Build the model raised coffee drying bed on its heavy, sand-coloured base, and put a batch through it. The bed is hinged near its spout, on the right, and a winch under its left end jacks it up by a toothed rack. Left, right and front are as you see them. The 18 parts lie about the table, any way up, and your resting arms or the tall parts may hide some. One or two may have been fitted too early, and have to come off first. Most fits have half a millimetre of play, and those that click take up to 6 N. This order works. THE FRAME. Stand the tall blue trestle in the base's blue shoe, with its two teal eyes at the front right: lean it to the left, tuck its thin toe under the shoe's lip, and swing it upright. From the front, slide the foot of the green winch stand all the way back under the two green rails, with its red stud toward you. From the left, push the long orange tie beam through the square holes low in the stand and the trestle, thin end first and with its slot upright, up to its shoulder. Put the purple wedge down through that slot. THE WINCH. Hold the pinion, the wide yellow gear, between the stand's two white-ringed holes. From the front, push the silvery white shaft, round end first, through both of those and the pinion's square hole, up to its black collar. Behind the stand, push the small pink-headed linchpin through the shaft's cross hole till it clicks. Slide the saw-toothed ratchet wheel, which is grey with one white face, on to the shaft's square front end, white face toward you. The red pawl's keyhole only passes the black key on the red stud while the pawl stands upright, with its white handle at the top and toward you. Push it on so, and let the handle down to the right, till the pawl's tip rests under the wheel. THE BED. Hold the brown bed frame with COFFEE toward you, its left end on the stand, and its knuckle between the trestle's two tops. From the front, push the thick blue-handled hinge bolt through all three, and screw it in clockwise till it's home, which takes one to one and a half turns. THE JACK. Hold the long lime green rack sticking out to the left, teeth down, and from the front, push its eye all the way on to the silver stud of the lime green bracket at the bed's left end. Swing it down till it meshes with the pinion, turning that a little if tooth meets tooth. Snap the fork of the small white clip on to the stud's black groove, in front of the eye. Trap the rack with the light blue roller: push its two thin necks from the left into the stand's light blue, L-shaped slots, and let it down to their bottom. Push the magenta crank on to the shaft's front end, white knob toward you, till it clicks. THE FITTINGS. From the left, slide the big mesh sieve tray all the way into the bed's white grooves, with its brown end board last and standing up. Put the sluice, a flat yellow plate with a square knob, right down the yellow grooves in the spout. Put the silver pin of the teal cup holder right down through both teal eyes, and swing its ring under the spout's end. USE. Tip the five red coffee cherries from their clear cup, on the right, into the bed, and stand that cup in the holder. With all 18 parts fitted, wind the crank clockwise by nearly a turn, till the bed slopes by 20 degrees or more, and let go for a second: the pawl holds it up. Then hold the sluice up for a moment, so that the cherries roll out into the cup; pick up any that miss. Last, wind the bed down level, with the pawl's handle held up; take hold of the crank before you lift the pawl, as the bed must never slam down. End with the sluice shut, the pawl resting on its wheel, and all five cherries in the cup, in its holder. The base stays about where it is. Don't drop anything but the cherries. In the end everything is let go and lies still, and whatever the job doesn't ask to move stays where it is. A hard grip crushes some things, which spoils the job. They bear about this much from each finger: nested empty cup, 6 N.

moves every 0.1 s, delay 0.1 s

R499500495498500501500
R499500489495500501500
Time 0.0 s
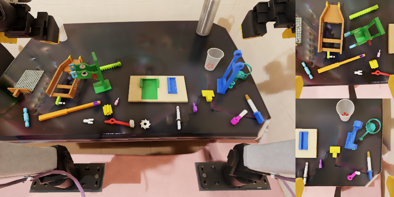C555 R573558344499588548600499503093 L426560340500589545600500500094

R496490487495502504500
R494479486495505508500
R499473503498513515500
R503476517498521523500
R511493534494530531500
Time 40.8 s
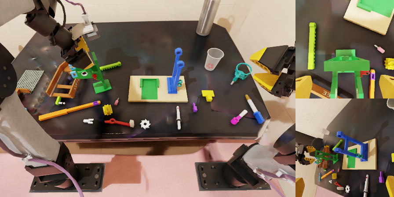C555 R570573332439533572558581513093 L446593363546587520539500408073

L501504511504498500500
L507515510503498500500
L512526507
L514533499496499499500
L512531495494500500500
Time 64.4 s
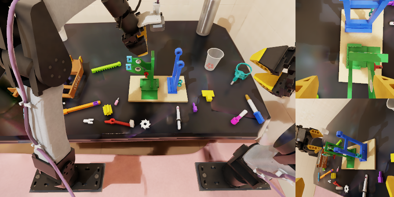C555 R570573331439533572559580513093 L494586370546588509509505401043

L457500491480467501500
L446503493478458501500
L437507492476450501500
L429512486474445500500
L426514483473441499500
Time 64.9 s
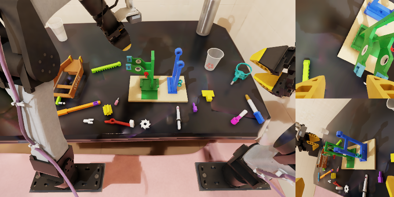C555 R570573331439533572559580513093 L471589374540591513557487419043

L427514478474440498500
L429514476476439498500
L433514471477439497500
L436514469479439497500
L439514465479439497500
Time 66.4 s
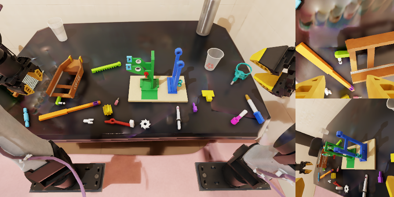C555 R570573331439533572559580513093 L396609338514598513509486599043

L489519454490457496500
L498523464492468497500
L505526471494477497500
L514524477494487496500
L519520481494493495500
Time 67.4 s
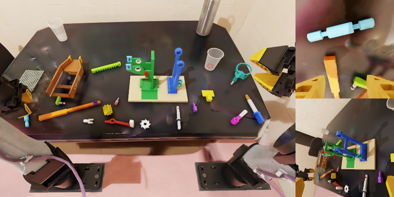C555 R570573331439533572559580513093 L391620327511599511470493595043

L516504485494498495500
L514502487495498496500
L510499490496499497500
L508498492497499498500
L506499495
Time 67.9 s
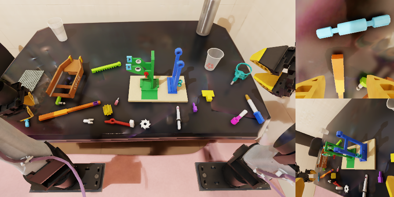C555 R570573331439533572559580513093 L394621324514599508468497595043

L504500497
L503500499
hold
hold
hold
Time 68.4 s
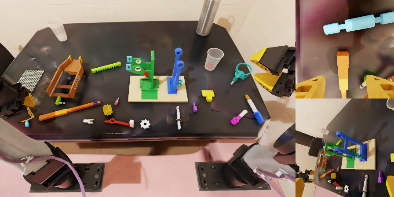C555 R570573331439533572559580513093 L395621323515599506467499595043

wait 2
L497504504502500501500
L494508507503500502500
L497520506503499502500
L499530507503499502500
L503533504501500500500
L504530503500500499500
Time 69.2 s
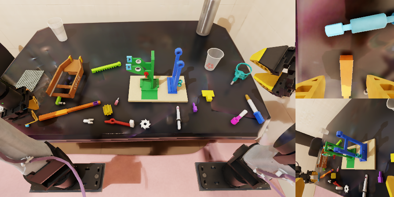C555 R570573331439533572559580513093 L398627322515599506467500595043

L499522505
L497515505
L495510506
L496509506
L497509505
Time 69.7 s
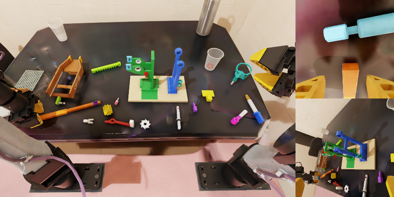C555 R570573331439533572559580513093 L398630322516599505467500595043

L497509504
L498508503
L499504503
L499502502
hold
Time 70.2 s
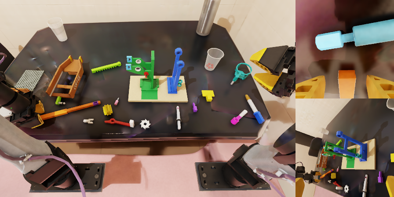C555 R570573331439533572559580513093 L397633323515599506467500594043

hold
hold
hold
hold
L500499500500500500460
L500499500500500500460
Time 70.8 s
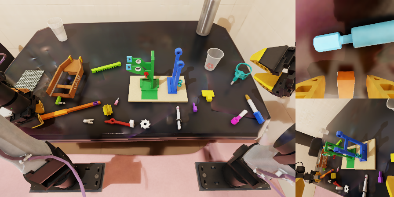C555 R570573331439533572559580513093 L397633323515599506467500594021

L500499500500500500480
L500499500500500500483
L500499500500500500483
L500499500500500500483
L504497496498500498490
L507494493497500497490
L506484493497500497490
L505475495498500497490
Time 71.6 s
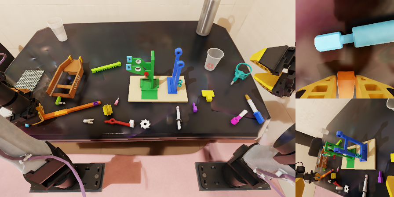C555 R570573331439533572559580513093 L398633322517598504467502594018

L499470501500500500490
L494469506503500503490
L496475504503500503490
L499481501502500502490
L500486499
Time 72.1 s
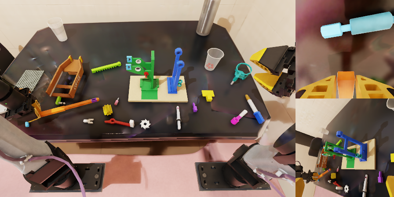C555 R570573331439533572559580513093 L397627323517598504467502594018

L500487500
L499487501
L499487501
L498489502
L499492501
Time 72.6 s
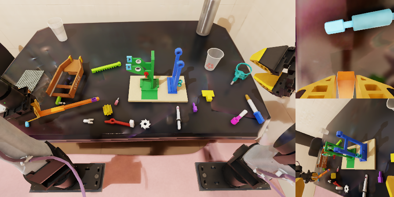C555 R570573331439533572559580513093 L397625323516599505467501594018

L500497500
hold
hold
hold
hold
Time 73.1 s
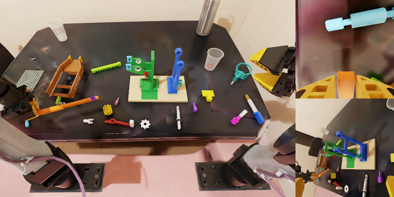C555 R570573331439533572559580513093 L398624323516599505467501594018

R497499498 L502498498499500499490
R495499495500498500500 L505495495498500498490
R499497495502496496500 L505488497499501499490
R502495496505495493500 L504481501500502500490
R504498506509489489500 L511477509502507503490
R502502513512483485500 L520477514504512505490
R495511524517474481500 L535480515505518505490
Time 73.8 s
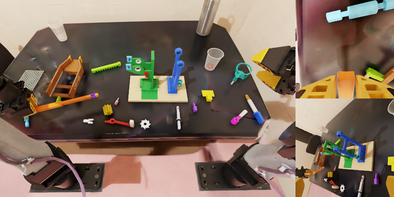C555 R572573333436532570563574524093 L400617325514599506473498596018

R487517531522467477500 L543483515505520505490
R477527540527461476500 L543489512504519504490
R472534546532457476500 L541497508502516503490
R463542546533457479500 L534502506499511501490
R457547543533458482500 L530504509499508501490
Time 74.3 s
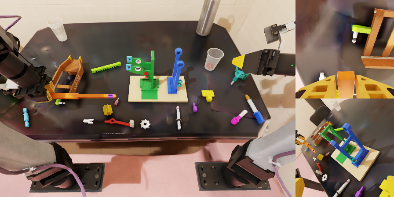C555 R561583348414532540551549571093 L417609333511599512499488599018

R454546533530463487500 L525504515498505500490
R456544527527467490500 L523503521
R463538518522474493500 L520504533497498499490
R468533513517478495500 L519509542495495497490
R477524507512485497500 L520518551493493497490
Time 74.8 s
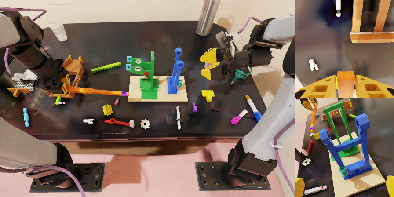C555 R543599358406532510518522596093 L428608342513599510505489599018

R483519505507489497500 L522524556492492497490
R491513502504493498500 L523529551493493497490
R496509502502496498500 L523532543494494498490
R498508501501497498500 L519532528496496498490
R498508500500497498500 L517530523499497499490
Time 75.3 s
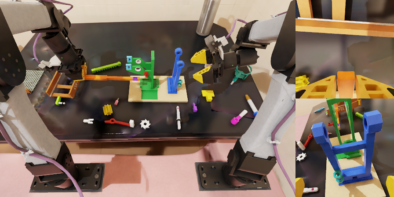C555 R539601359406532505511516598093 L436616360514599502500498600018

R498508500500497498500 L513527513499498499490
R498508500500497498500 L512526507499499499490
R498506499 L508522504
R498504499 L505521502
L503520500
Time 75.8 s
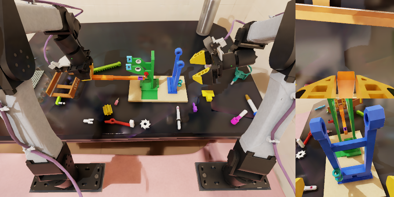C555 R539603359406534503509515598093 L439619363514599503499497600018

L503520499497500499490
L503520499497500499490
L503520499497500499490
L503518499
L503510500
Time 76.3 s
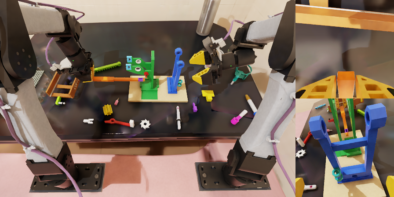C555 R539604359406534503509515599093 L440623362515599500499500600018

L502503502
L501499501
L501499500
hold
hold
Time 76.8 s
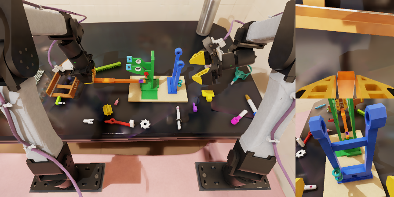C555 R539604359406534503509515599093 L440624363515599501499499600018

L502500501501499499490
L503501503
L508505503
L512508502
L513510499
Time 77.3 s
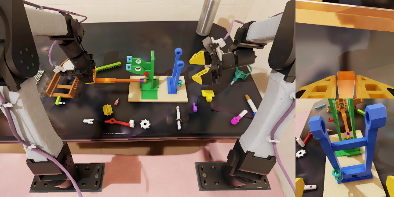C555 R539604359406534503509515599093 L442625363515599502499498600018

L512510496499501499490
L506507498
L502504501
L500503501
L500502501
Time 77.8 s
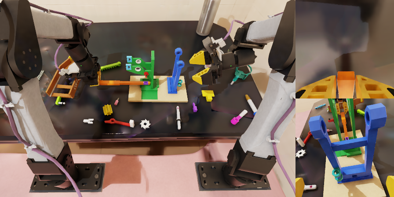C555 R539604359406534503509515599093 L445627362516599501500499600018

hold
hold
hold
hold
hold
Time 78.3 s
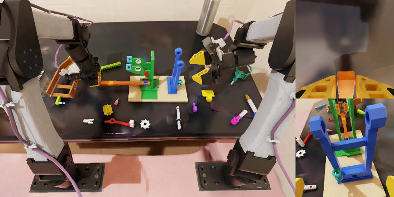C555 R539604359406534503509515599093 L445628362516599501500499600018

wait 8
L500499501499500500490
L499499501
hold
L499497500
L499497500
L499498499
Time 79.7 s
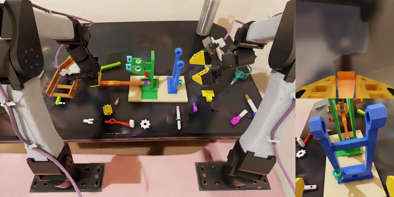C555 R539604359406534503509515598093 L445628363517599501500499600018

L499498498
L499499497
L499500497
L499500498
hold
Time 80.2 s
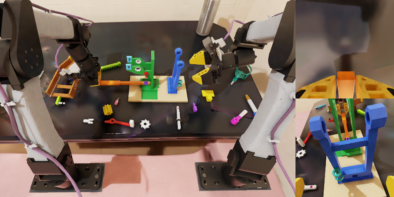C555 R539604359406534503509515598093 L445628362517599500500500600018

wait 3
L500500500
L501500500
L503500500
L504500501
L506500501
L509500500
L510500500
L508500500
L505500500
L504500501
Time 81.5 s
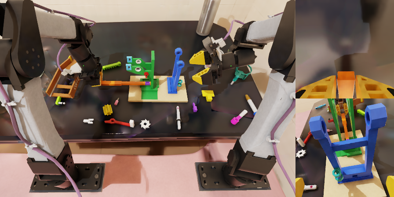C555 R539604359406534503509515598093 L447628362516599500499501600018

L504500501
L504500501
L503500501
hold
hold
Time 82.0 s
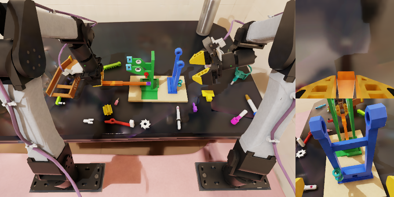C555 R539604359406534503509515598093 L448628362516599499500501600018

hold
L502499502
L504499502501498500490
L510499502
L515499502502499499490
L519499503
L520499503502498499490
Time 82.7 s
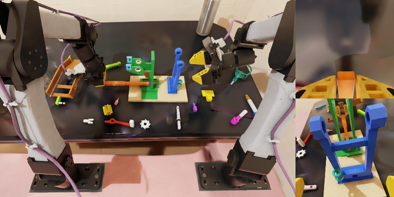C555 R539604359406534503509515598093 L452628362516599500500500600018

L524499502
L527499502
L529499502
L529499502
L525499503501499499490
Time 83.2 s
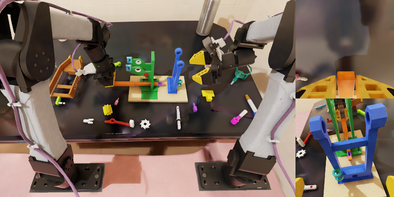C555 R539604359406534503509515598093 L462628361516599500500500600018

L521499504501500499490
L512499506
L507499507
L503499507
L503499506
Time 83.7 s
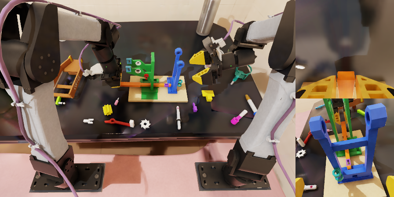C555 R539604359406534503509515598093 L467628361516599500501500600018

L502499506
L502499506
L502499505
L502499503
L502499502
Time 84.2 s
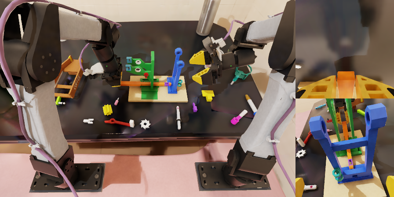C555 R539604359406534503509515598093 L467628362516599500500500600018

L501499502
L501499502
L501499501
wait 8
L503499501
L505499501
L505499501
L505499501
L505499501
L505499501
L504499501
L503499501
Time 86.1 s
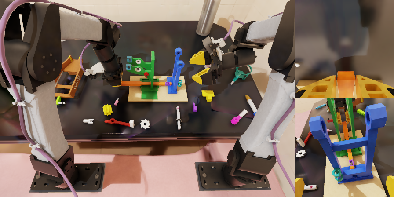C555 R539604359406534503509515598093 L468628362516599500500500600018

L502499501
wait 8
L500499501
hold
hold
hold
hold
hold
L500499501
L500499502
L502500501
L503500500
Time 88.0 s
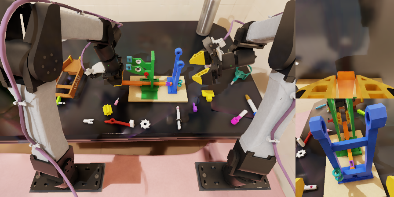C555 R539604359406534503509515598093 L469627362516599500500500600018

L505501499
L507501498
L509501498
L511501498500499499490
L514501498
L517501498
L517501498
L516501498
L515501498
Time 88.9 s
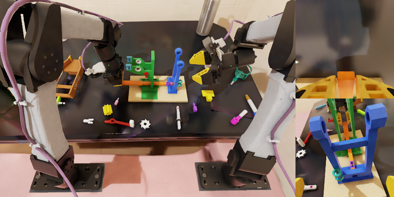C555 R539604359406534503509515598093 L469627362516599500500500600018

L514501498
L514501499
L513501499
L512501499
L512500499
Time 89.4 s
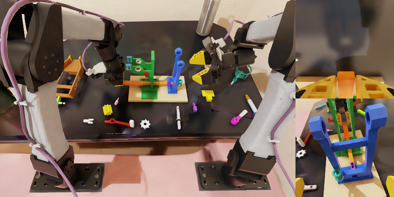C555 R539604359406534503509515598093 L470627362516599500499501600018

L512501499
L512501499
L512501499
L512499502
L511498504501500498490
L511498505
L512499502502500498490
L514500500503501498490
L514500500503501498490
L513500500503501498490
L513500500503501498490
L514500500503501498490
L514500500503501498490
L513500500503501498490
L513500500503501498490
L513500500503501498490
L514500500503501498490
L507500499502501499490
L501500497501502499490
L495500498500501499490
L488499499500500500490
L489499499
L491499499
L491499499
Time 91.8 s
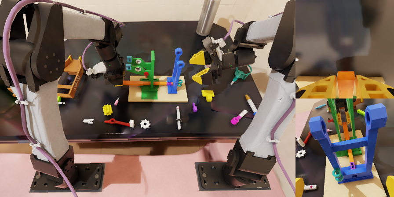C555 R539603359406534503509515598093 L470627362516599499499502600018

L491499499
L491499500
L491499500
L491499499
L491499499
L492499499
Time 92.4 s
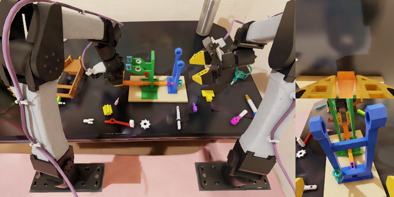C555 R539603359406534503509515598093 L470627363519598499500501600018

L492499498
L494499497500498503490
L496499497500498503490
L497499497
L498499497
